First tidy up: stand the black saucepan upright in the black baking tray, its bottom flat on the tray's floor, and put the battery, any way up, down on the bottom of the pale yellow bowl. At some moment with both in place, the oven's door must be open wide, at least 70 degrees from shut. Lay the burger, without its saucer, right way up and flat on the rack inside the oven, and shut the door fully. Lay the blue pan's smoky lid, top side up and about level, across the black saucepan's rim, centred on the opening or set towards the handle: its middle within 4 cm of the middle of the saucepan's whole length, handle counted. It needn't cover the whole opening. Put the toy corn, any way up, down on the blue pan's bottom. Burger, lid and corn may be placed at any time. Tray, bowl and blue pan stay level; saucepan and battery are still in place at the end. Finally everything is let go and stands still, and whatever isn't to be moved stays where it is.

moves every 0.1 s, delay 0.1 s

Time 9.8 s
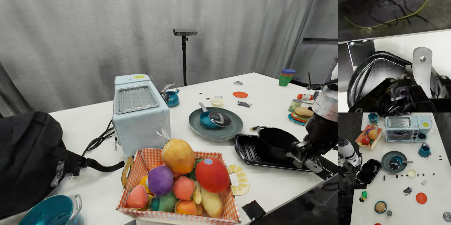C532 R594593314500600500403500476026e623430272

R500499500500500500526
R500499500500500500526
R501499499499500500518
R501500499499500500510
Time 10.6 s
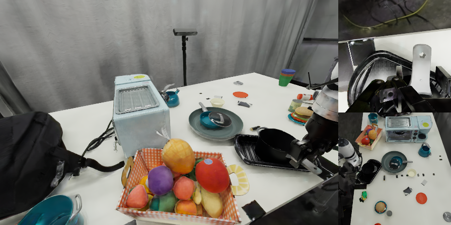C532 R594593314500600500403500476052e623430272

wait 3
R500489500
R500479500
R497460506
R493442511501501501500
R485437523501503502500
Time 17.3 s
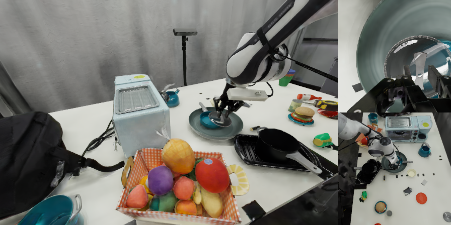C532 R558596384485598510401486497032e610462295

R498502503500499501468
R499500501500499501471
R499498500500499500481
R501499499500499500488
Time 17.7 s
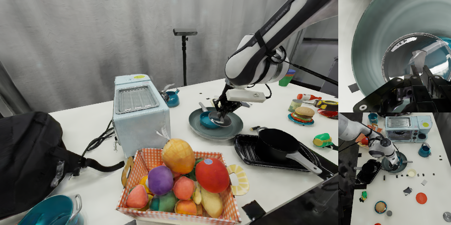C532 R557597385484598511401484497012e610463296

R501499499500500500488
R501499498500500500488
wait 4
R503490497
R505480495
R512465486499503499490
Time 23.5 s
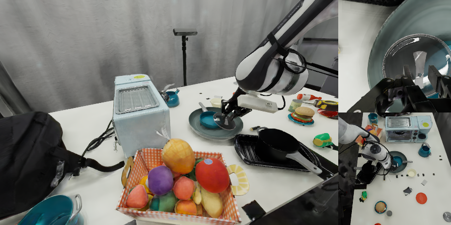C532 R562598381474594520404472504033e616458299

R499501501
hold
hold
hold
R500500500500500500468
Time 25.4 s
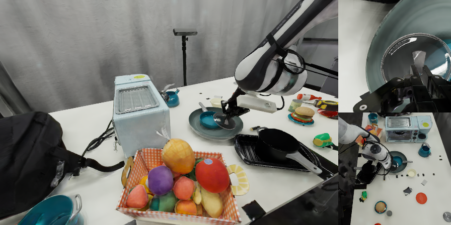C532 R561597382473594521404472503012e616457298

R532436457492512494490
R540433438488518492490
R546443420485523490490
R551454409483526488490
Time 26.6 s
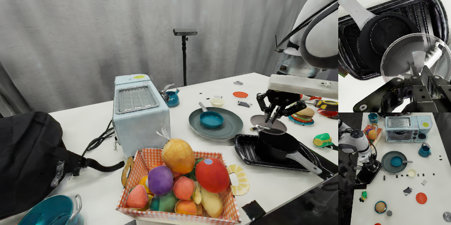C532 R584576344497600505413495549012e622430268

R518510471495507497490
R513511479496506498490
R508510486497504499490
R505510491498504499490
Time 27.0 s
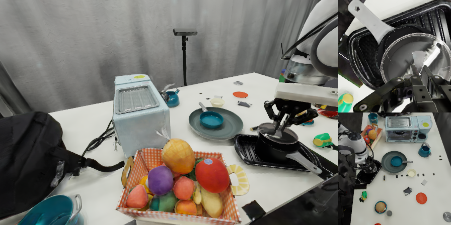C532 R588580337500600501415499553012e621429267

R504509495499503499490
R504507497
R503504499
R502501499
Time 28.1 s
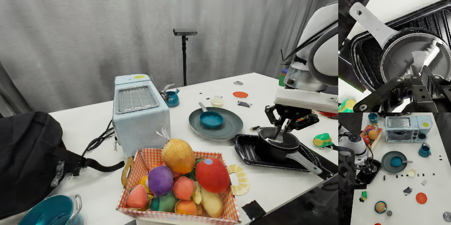C532 R589583336501600500416501554012e620431268

R500499498
R500499498
R500499498
R500499498
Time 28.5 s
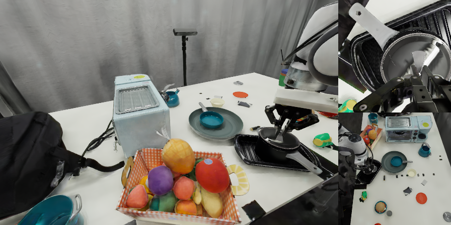C532 R589583336501600500417500555012e620431268

hold
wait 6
R501500499499500500518
R501500500499500500518
R501500500500500500518
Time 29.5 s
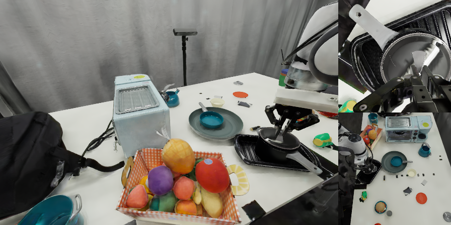C532 R589583336501600500417500555016e620431268

R500500500500500500510
hold
hold
hold
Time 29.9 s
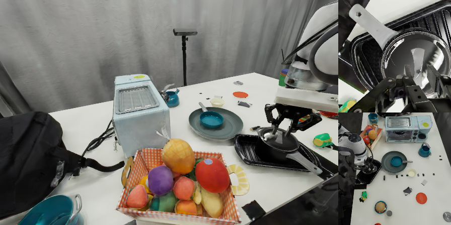C532 R589583336500600500417500555030e621430268

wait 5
R500491500
R500483501
R501478506
R503476510
R505479517500502499500
R506483523500504499500
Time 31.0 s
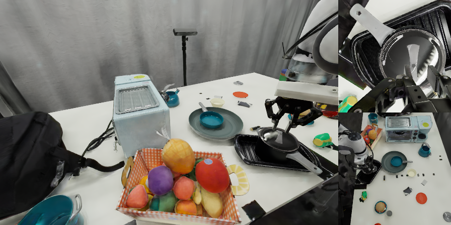C532 R589578337499600500417499556030e623428267

R506488529500508499500
R505492533500510498500
R506498547500519498506
R508504560500527497506
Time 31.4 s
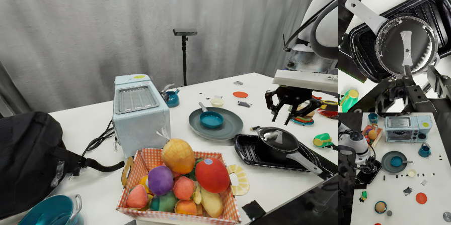C532 R590574343498600499422499562030e625428268

R509515568501532497505
R508525571501535497500
R505531561501530496500
R502534550500524496500
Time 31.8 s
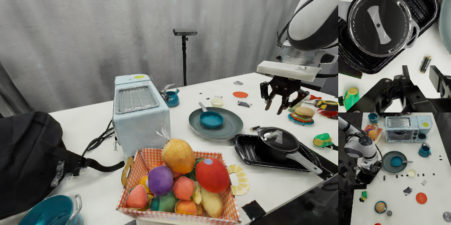C532 R594575359497600499445499583036e621433274

R498535537500518496500
R496534529500515497500
R495533521500512498500
R495531517500510499500
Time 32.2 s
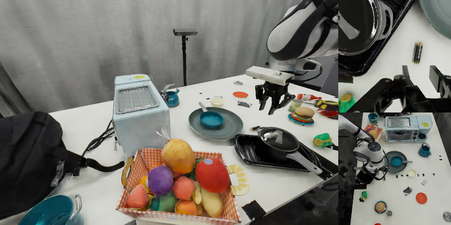C532 R596582369499600499462500592036e615442281

R496524513500507499500
R496517510501504499500
R496511509
R495507507
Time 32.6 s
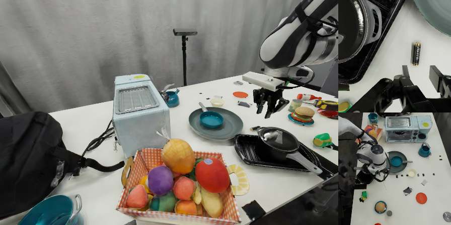C532 R596587371500600499468501595036e612446283

R495506507
R496506506
R497506505
R499506504
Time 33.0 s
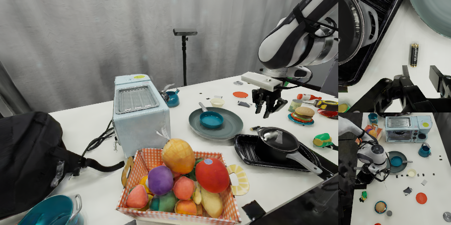C532 R595588371500600499469501595036e611447284

R500504503
R500502502
hold
hold
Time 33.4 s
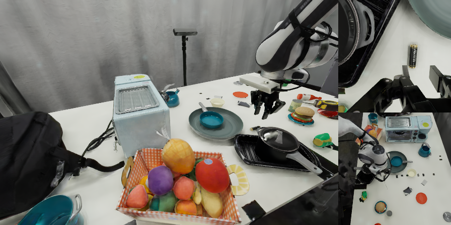C532 R595590372501600500469501595036e610449284

R500498500
R500498499
R500498499
R500498499
R500498499
R500498499
R500498499
R500498499
R500498499
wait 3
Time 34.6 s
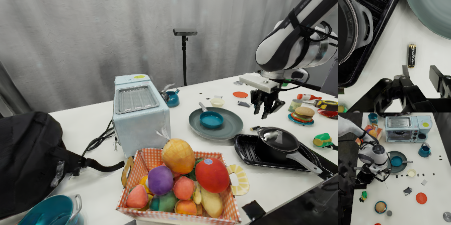C532 R594589373500600500469500595036e610449284

R502500498
R502500498
R501501499
R501500499
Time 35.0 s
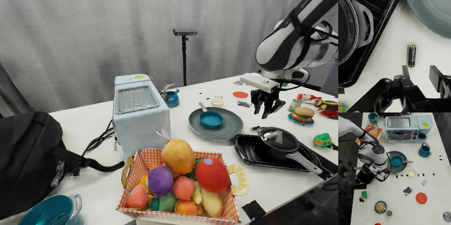C532 R595589372500600500469500595036e610449284

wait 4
R499511501
R499521501500501500500
R500534502
R501544504500502499500
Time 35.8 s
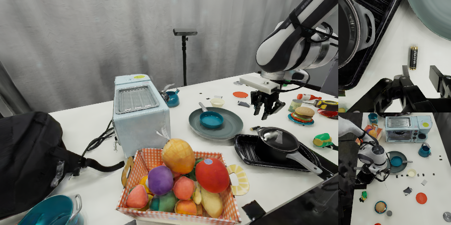C532 R594591371499600500470500595036e610449285

R502545506
R501541508
R499533510
R498526510
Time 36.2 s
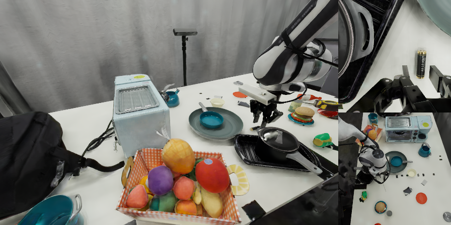C532 R595600370500600499472501596036e609454288

R498519510
R498516509
R498513508
R499511508
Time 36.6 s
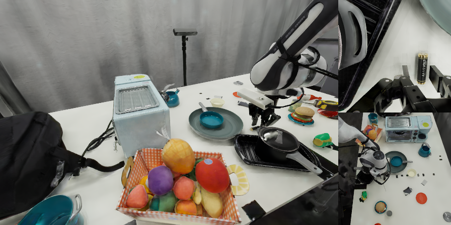C532 R595604371500600499472501596036e608457289

R499510507
R499510507
R499510507
R499510507
R500509506500499500464
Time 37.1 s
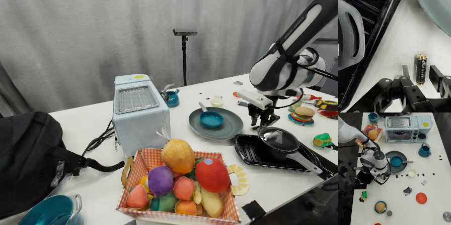C532 R594605371500600500472500596036e608458290

R500507505500499500464
R500504503500500500467
R499501501500500500477
R499498499500500500486
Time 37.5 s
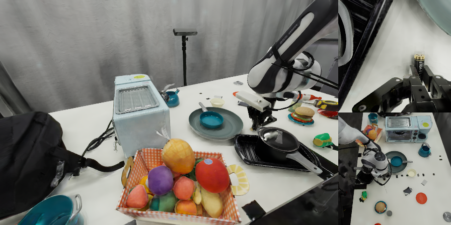C532 R595607373500600500471500596014e607461291

R500498498499500500486
R500498498499500500486
R500498498
R500498498
R500498498
R500498498
R500488498
R500478499
R497461505501497500490
R495446512502494500490
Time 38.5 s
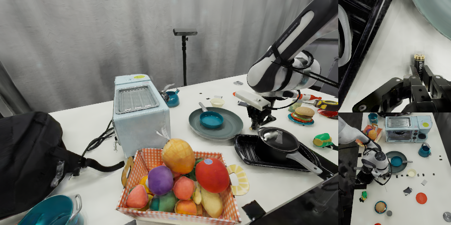C532 R594605374500600500471500596014e607460291

R489443522504488499490
R485446530505483499490
R485460531505483499490
R488474529505484498490
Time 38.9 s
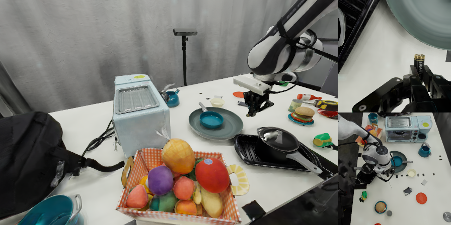C532 R589591382498600505461495592014e609454289

R491486526504486498490
R493493525504486497490
R491496529504485497490
R487499534505483498490
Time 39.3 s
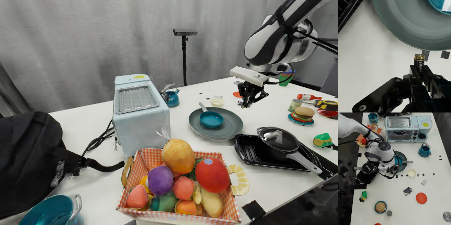C532 R585585389496599510448490585014e610453289

R487502532505485498490
R488504529505486498490
R486506534506484498490
R482506540507481498490
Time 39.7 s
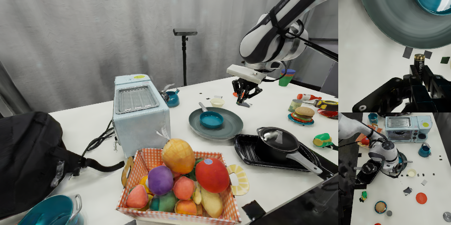C532 R582583397495599513437486576014e611457293

R475509554510476499490
R470513565512472499490
R471518566512474499490
R473522563511477499490
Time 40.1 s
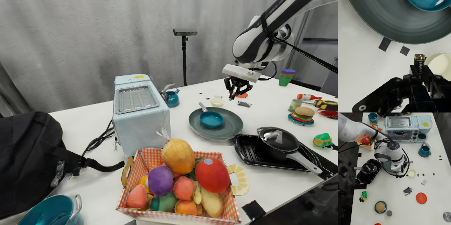C532 R575584410490598519422481559014e613464299

R477522550509483499490
R480521540508487499490
R481521531506489498490
R482522526505490498490
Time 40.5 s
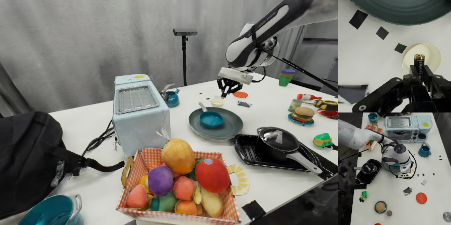C532 R571588424486596524413477544014e615477307

R486529518504492498490
R490536512502494499490
R494536507501496498490
R495533505501497498490
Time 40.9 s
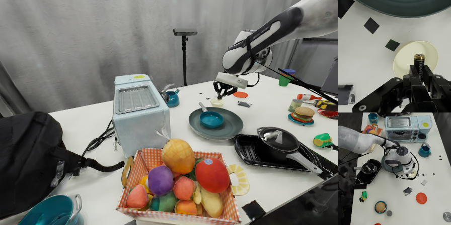C532 R568594428485595526411476538014e616487310

R495526503501498498490
R495520502
R495515501
R495512501
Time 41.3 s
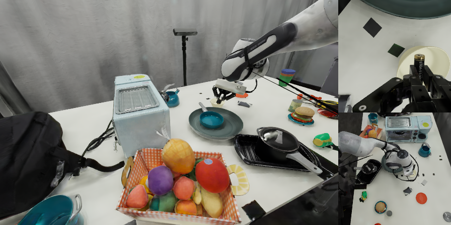C532 R568601429485595526410476537014e617494311

R496509500
R496508499
R497507498
R497506498
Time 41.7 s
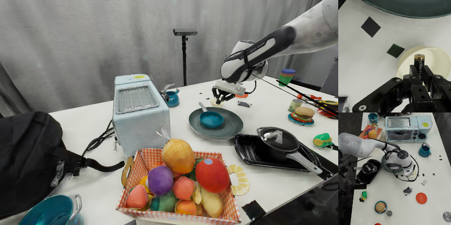C532 R568602430485595527410476536014e618496312

R497506498
R497506498
R498506498
R499504498
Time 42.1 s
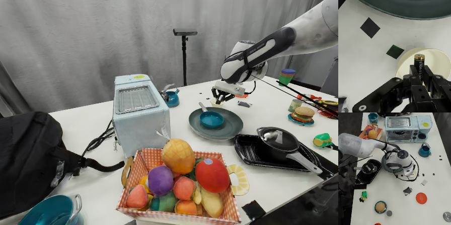C532 R567603430485595527410476536014e618496312

R499502499
hold
hold
hold
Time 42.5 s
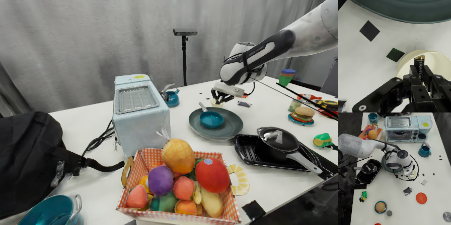C532 R567604429486595527410477536014e618497312

hold
hold
hold
R501500499500500500514
R501500499500500500511
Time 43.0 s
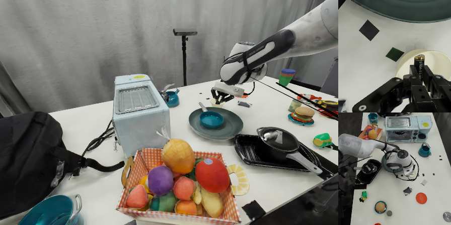C532 R567604430486595527410477536014e618497312

R501500499500500500511
hold
hold
hold
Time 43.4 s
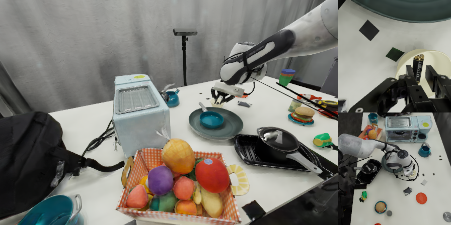C532 R567604429486595526410477536025e618497312

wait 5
R498488499
R497478498
R488465491500498503500
R480456482500496505500
R466451468500491511500
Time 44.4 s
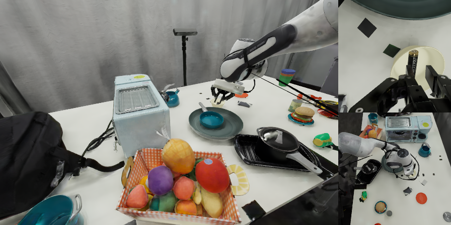C532 R566599430485595527410475536025e617493311

R456448457499487516500
R450450448498483522500
R451452445498481525500
R455454447499480528525
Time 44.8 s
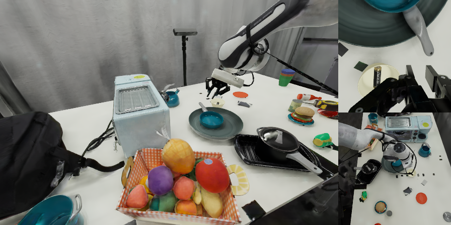C532 R549585419466591523412461525025e618478309

R459457450499479528525
R460461453500480529523
R460464456500480529514
R460470459500482528505
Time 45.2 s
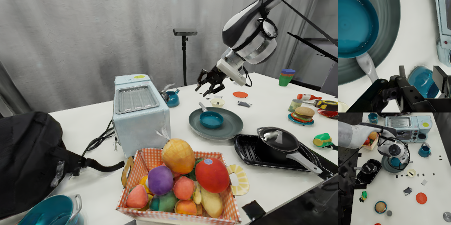C532 R531572403436576510424435507048e626467311

R461474461499482526500
R466480469499486522500
R471486477499489519500
R479494487498493515500
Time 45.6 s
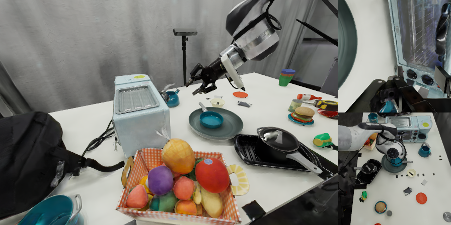C532 R517561389419558495442419493050e633465314

R485499494498496512500
R483500497498497511500
R478498496498496512500
R478501499498497511500
